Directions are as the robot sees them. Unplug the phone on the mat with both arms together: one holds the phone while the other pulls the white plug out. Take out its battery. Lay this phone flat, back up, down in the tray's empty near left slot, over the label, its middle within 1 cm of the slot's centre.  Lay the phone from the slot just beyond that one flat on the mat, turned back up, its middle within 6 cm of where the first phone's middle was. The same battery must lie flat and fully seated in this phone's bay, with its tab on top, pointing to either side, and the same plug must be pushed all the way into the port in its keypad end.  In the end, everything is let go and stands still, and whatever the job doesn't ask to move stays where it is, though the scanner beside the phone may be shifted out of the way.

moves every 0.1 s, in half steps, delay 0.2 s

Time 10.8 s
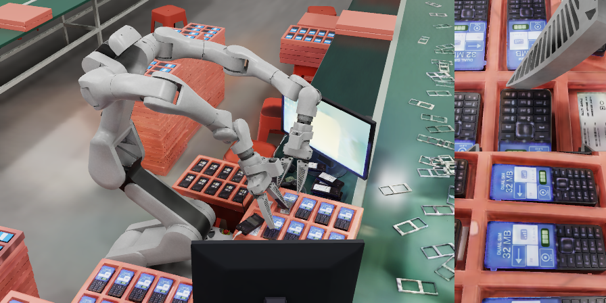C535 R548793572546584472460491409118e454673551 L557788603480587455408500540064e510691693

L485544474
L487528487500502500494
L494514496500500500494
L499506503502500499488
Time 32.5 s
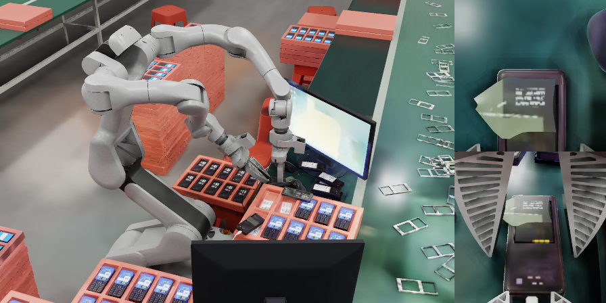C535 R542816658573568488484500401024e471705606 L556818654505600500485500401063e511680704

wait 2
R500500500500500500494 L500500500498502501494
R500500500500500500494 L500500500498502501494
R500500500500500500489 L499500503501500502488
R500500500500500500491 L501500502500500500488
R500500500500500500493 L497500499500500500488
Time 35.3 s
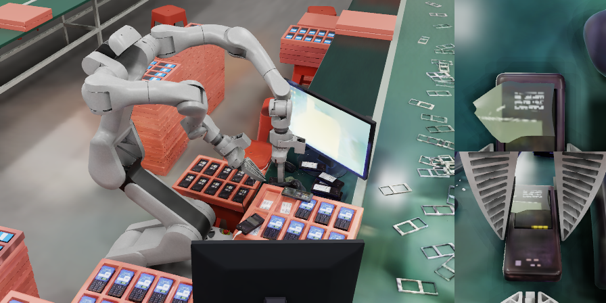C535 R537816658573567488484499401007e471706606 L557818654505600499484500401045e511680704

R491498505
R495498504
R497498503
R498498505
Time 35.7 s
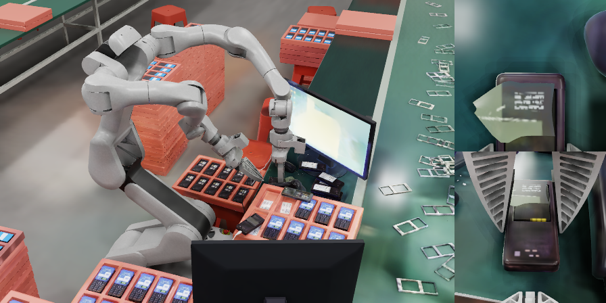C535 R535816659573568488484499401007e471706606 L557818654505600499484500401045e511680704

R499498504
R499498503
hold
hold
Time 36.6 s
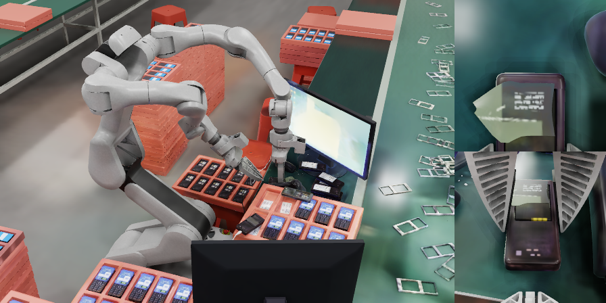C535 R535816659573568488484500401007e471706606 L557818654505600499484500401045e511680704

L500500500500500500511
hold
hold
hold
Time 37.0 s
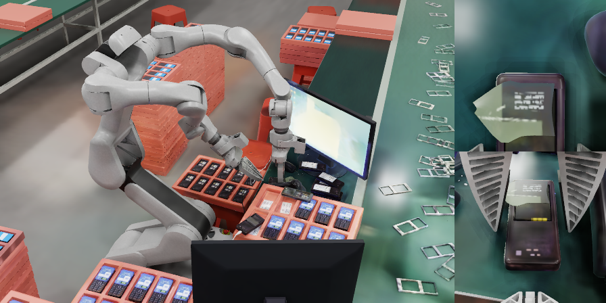C535 R535816659573568488484500401007e471706606 L557818654505600499484500401059e510680705

L510482503494500496500
L518464504489500491500
L534470507484498484500
L539488510481498481500
L533498510482498485500
L524496509488496489500
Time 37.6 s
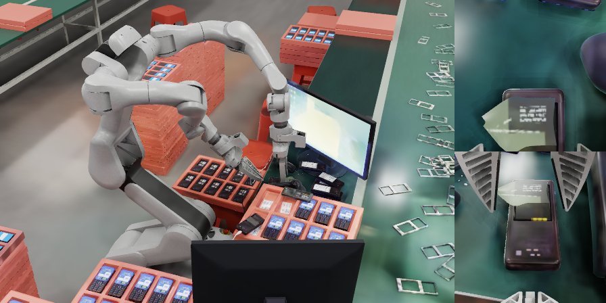C535 R535816659573568488484500401007e471706606 L561814655512599491483493402059e510677713

L519502506491496492500
L514506504494498494500e495514527
L510510503496498495500e497516522
L503512503497498497500
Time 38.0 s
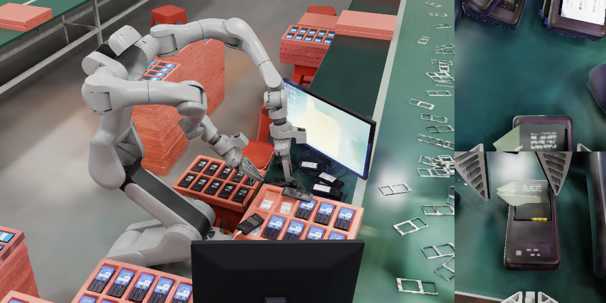C535 R535816659573568488484500401007e471706606 L565814656519597483483487402059e508677722

L505510502497500497500
L506508498
L502510499
L503508501
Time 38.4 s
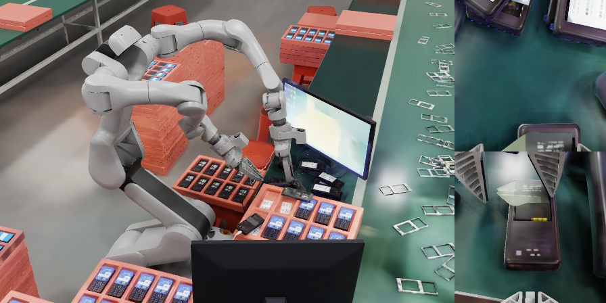C535 R535816659573568488484500401007e471706606 L566816656522596481483485403059e508679724

L503506501
L503504501
L503504501
L503504501
L503504501
L503504501
L503504501
L503504501
L503504501
L503504503
L501504504
L501504504
L501504504
L501504504499498498495
L501504504499498498495
L501504504500498500494
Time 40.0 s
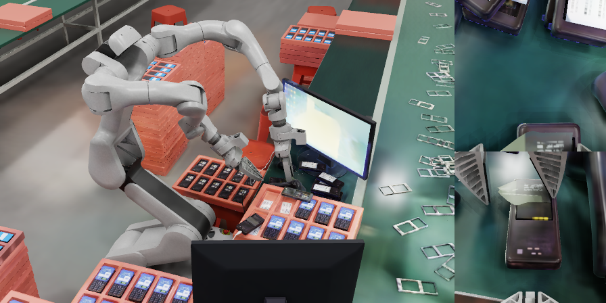C535 R535816659573568488484500401007e471706606 L567816656522596481483484403058e508680724

L503506508502498499494
L503506508502498499494
L501504510502498499494
L501504510502498499495
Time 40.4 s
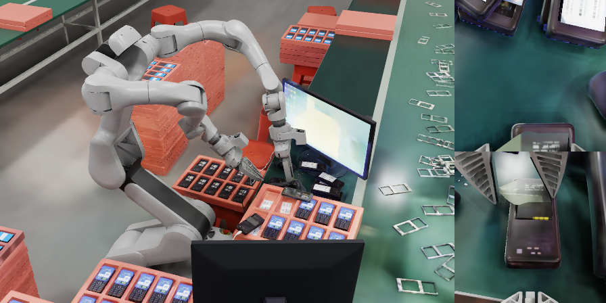C535 R535816659573568488484500401007e471706606 L567816655522595480483483403050e508680725

L501504510502498499495
L501498510502500499507
L503490509
L503484509
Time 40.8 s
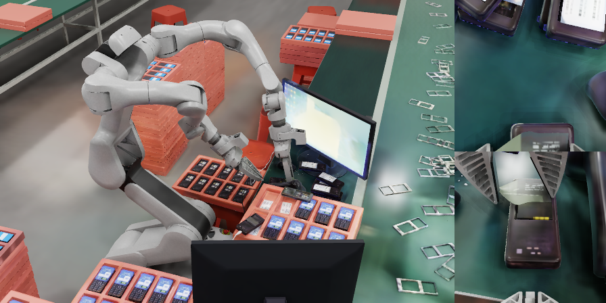C535 R535816659573568488484500401007e471706606 L567816655522595479483483403050e508680725

L501480502
L500486500
L499492498
L497496499
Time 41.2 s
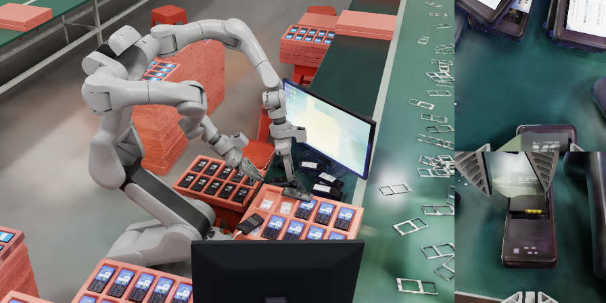C535 R535816659573568488484500401007e471706606 L567814657523595480482484403050e508679726

L499496498
L499498498
L499498498
hold
L499500490500498500509
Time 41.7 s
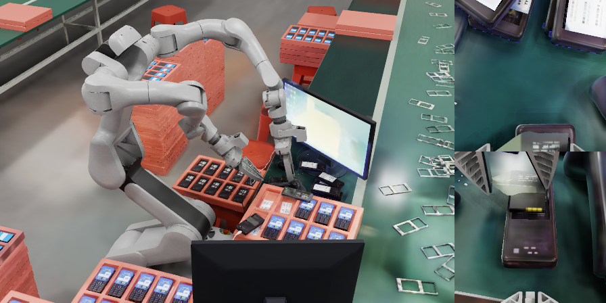C535 R535816659573568488484500401007e471706606 L567813657523595480483484403050e507678726

L496502482
L497508486
L498516494
L499520498
L504520501
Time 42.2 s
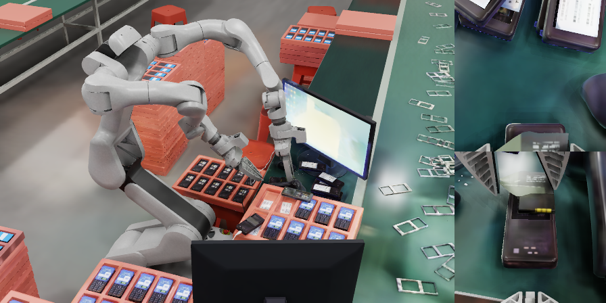C535 R535816659573568488484500401007e471706606 L566814654522596481483484403050e508679725

L505514502
L504510505
L502472506
L502436506
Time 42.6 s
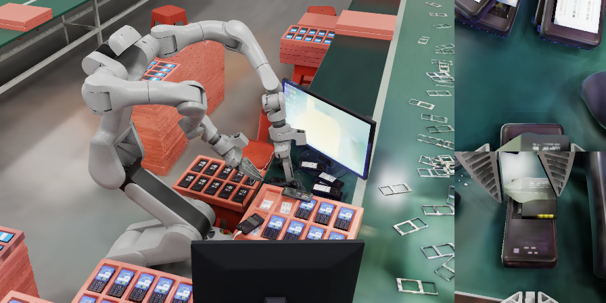C535 R535816659573568488484500401007e471706606 L566816654522595480484484403051e508679724

L502446499
L506476498
hold
hold
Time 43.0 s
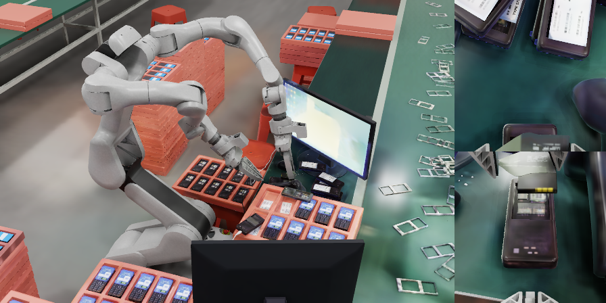C535 R535816659573568488484500401007e471706606 L567808654523595481484484403051e507676726

hold
L498458494
L498414488
L504408450495508498500
L507430422492514494500
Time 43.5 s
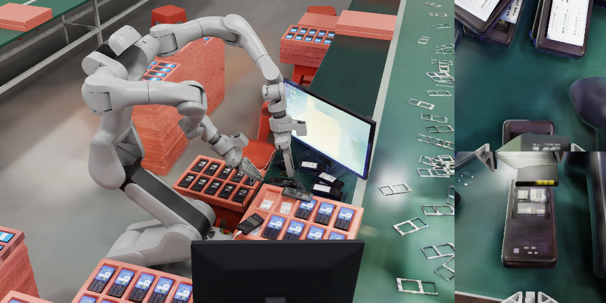C535 R535816659573568488484500401007e471706606 L566803654522596481484484403051e507674726

L505460416492516494500
L505478422494514496500
L505488428494512496500e512514466
L504494427494512496500e510520469
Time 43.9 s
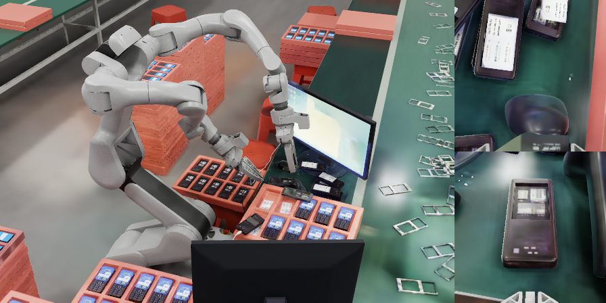C535 R535816659573568488484500401007e471706606 L567790640523594474476480405051e506669723

L501502434495512498500
L499502437497512497500
L503500459497508497500
L503504465
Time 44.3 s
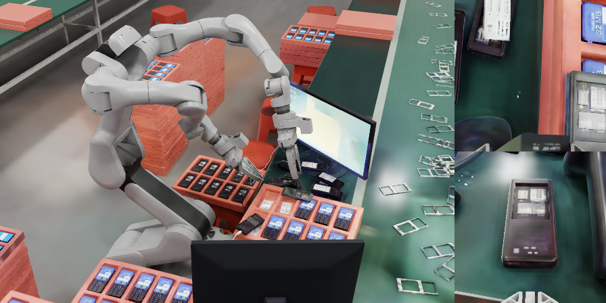C535 R535816659573568488484500401007e471706606 L568788626523592468467477408051e508670717

L506508468
L503508465
L500508470500502500500
L502506476
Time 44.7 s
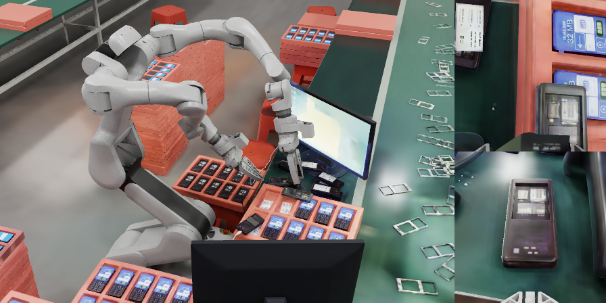C535 R535816659573568488484500401007e471706606 L569788618523591467465476410051e509671711

L502506480
L499504484e502514493
L497504486e503512497
L501512496500502500500
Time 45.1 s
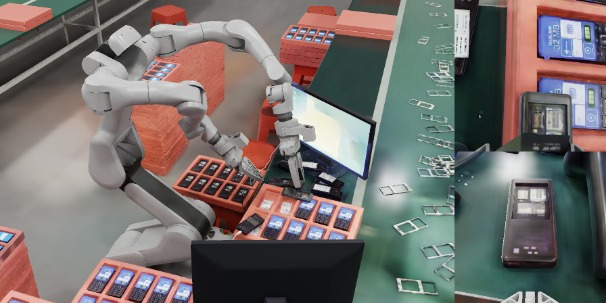C535 R535816659573568488484500401007e471706606 L569788614523591466464476410051e509672707

L504508494
L503506490
L501504491
L501504496
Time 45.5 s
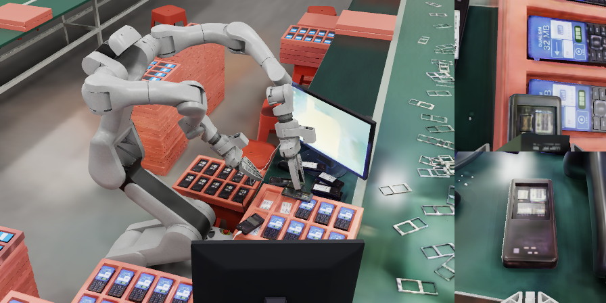C535 R535816659573568488484500401007e471706606 L569789612523591466464476410051e510674706

hold
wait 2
L513510494
L524514490
L518512492
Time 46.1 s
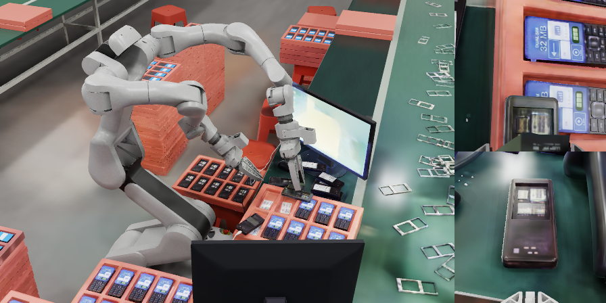C535 R535816659573568488484500401007e471706606 L570789611523591466463475410051e510674704

L514510493
L515510495
L513510495
L511508496
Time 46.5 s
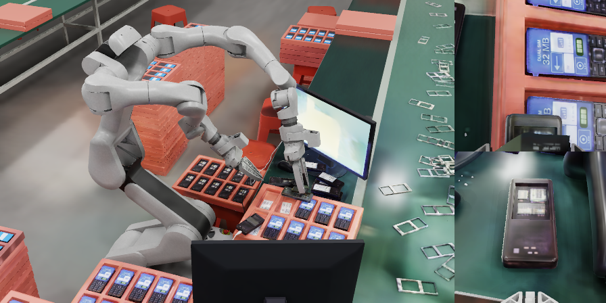C535 R535816659573568488484500401007e471706606 L573791609523591466463475410051e510676700

L509508497
L506510498
L502512499
L501512502
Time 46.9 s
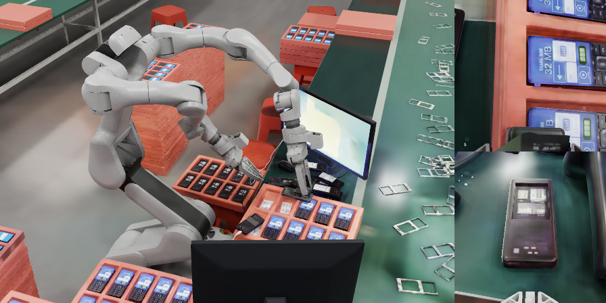C535 R535816659573568488484500401007e471706606 L576792609523591466463475410051e510677697

L501512502
L501508504
L501506504
L503504503
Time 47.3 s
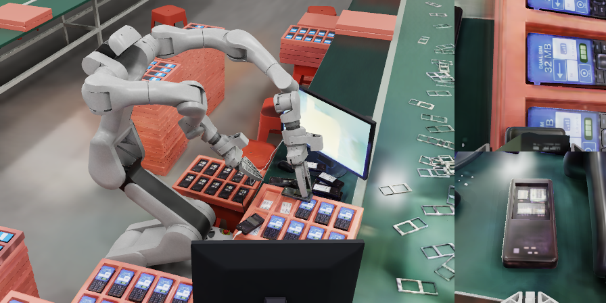C535 R535816659573568488484500401007e471706606 L575794608523591465463475410051e510678696

L503504503
L503504503
L503504503
hold
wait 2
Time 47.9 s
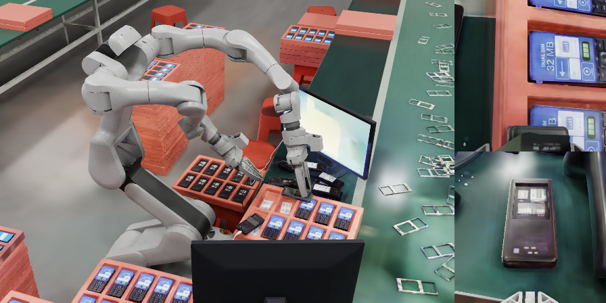C535 R535816659573568488484500401007e471706606 L575795609523591466463476410051e510678696

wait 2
L499500504
L498500511
L497500510
hold
L500498500500498500514
L500498500500498500512
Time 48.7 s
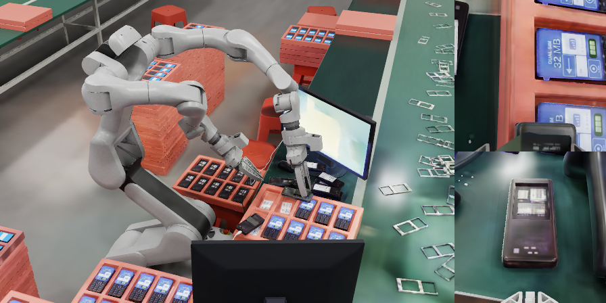C535 R535816659573568488484500401007e471706606 L575795610523591466463475410051e510678698

L499498498500500500507
hold
hold
hold
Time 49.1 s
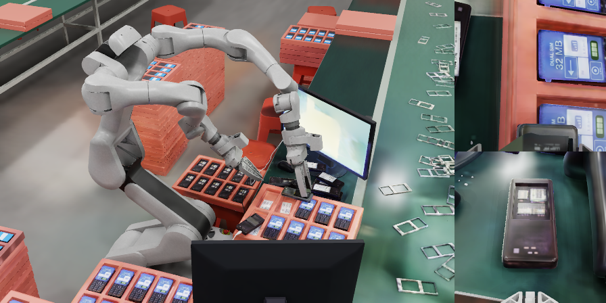C535 R535816659573568488484500401007e471706606 L576795610523591466464476410061e510678698

L496484501
L492470503
L463452510
L437440520
L460456514
L493478504e499498528
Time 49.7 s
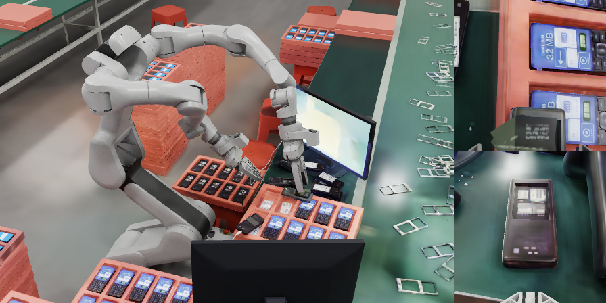C535 R535816659573568488484500401007e471706606 L570789612523592467463476410061e510675702

L503494501e501508510
L498508505
L497506503
L499504503
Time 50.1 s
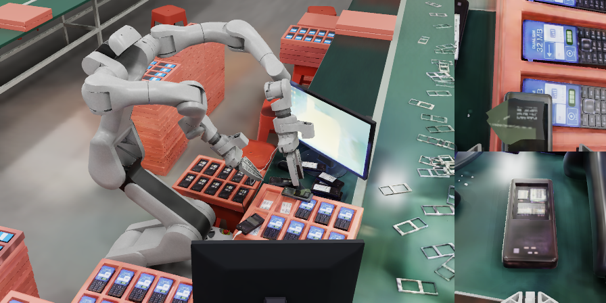C535 R535816659573568488484500401007e471706606 L567784612523591466464475410061e509673709

L499504503
hold
hold
hold
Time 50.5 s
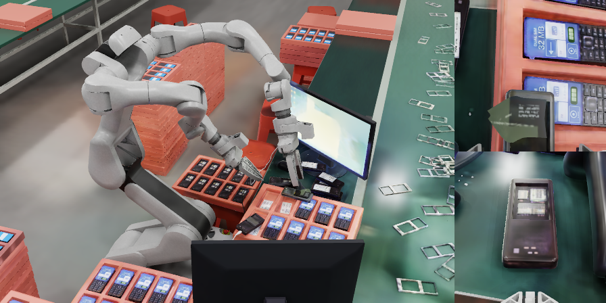C535 R535816659573568488484500401007e471706606 L567785613523591466464476410061e509673709

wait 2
L491502529505496502500
L479504556512490504500
L477502569513488506500
L488498540508492504500
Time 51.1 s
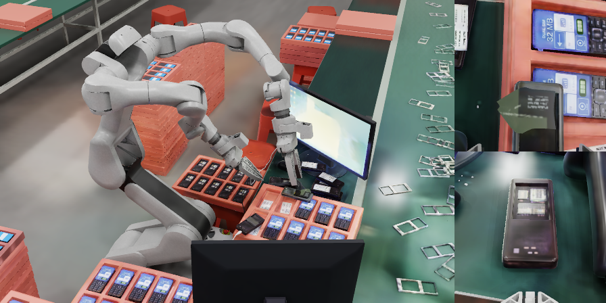C535 R535816659573568488484500401007e471706606 L565786617523592469465478409061e509673710

L492498543508492504500
L482502557512490504500
L479502568514488504500
L488498540507492502500e492472507
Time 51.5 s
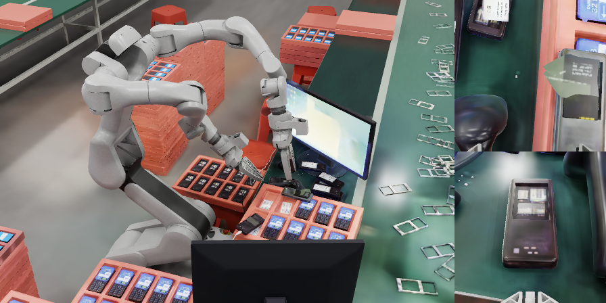C535 R535816659573568488484500401007e471706606 L561787628521595478471485406061e508671714

L489500542508492504500e492468503
L487494549510490503500
L482500563512488504500
L488502540507492502500
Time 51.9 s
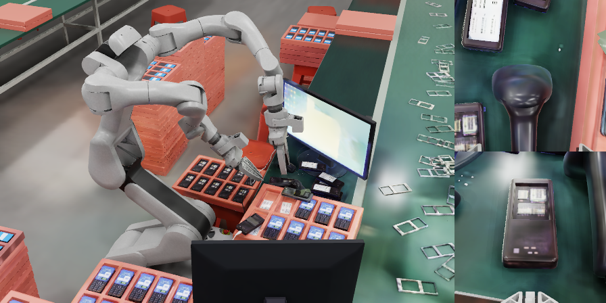C535 R535816659573568488484500401007e471706606 L557788639519597487477492403061e507667717

L492520532505494502500e496484495
L488540540507494502500e497490492
L491536537504494501500
L494524521
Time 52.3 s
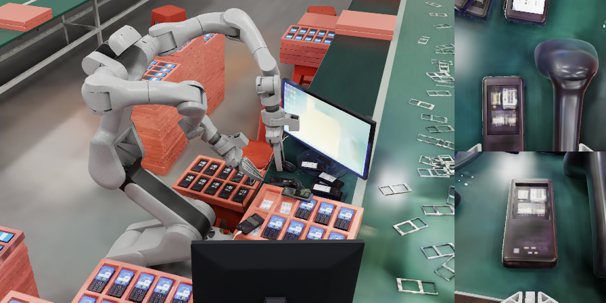C535 R535816659573568488484500401007e471706606 L554793649517598495481498402061e507666719

L498528513
L501534508e503502484
L499536509e504500480
L506520500
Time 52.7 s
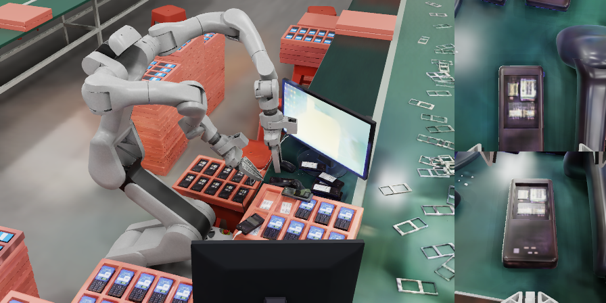C535 R535816659573568488484500401007e471706606 L552799654516599497483500401061e507666719

L508516499
L506518504
L504516505
L506512504
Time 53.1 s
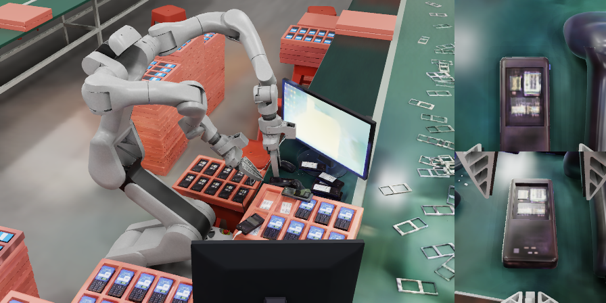C535 R535816659573568488484500401007e471706606 L552804654516599496483499402061e507667717

L505512502e502500487
L505512502e502498487
L508504497
L506504500
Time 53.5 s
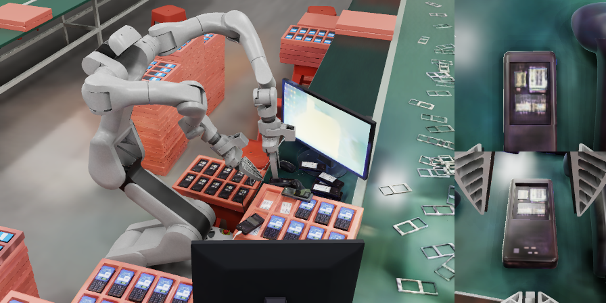C535 R535816659573568488484500401007e471706606 L552807655516599497483500402061e508668717

L506502500
L506502500
L506502500
L504500501
L504500501
L504500501
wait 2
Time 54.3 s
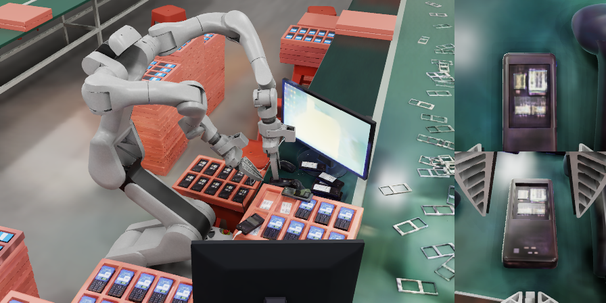C535 R535816659573568488484500401007e471706606 L552808655517599497483499401061e508668716

hold
L518520498
L534542495
L520552497
L503548497
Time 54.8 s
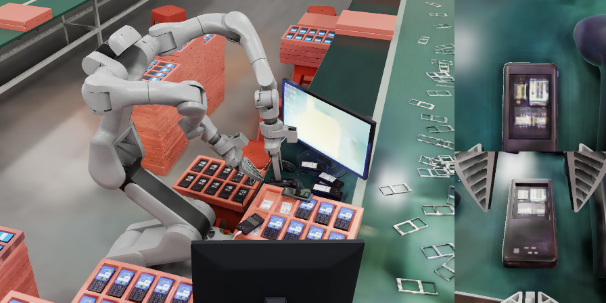C535 R535816659573568488484500401007e471706606 L555810655517598496484499401061e508669714

L495532498
L496518499
L499508498503500501494
L502504499502500499494
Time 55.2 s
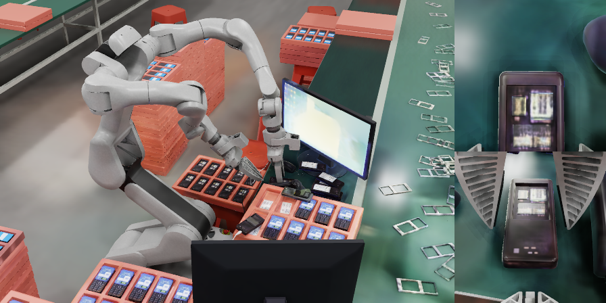C535 R535816659573568488484500401007e471706606 L557817655517599496484499401061e510674710

L495502498501500502488e501508504
L495502498501502502488
L495504504501502502488
L496504506502502499488
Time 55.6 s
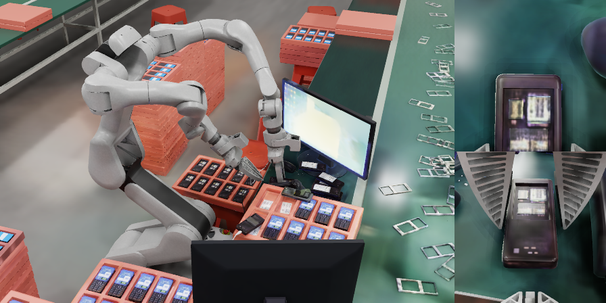C535 R535816659573568488484500401007e471706606 L557817654517599497484499401048e510675710

L497504503502500499494
L497504503501500502494
L496474506501500502494
L496444506501500502504
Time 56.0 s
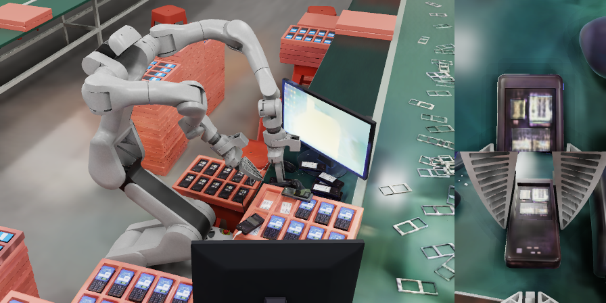C535 R535816659573568488484500401007e471706606 L557817654517598497484500401045e510675710

L497422499
L500418494
L500448494
L501478496
